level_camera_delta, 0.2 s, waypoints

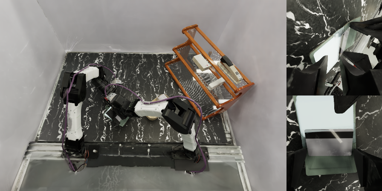R -131 906 398, -46 81 35, 61 1 79, 91. L -183 900 465, 66 62 -42, 54 -79 -31, 22. Camera 931, 1 86 51, 100 -1 0

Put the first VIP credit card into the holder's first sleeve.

R494503502502498501501 L499502500502501502500
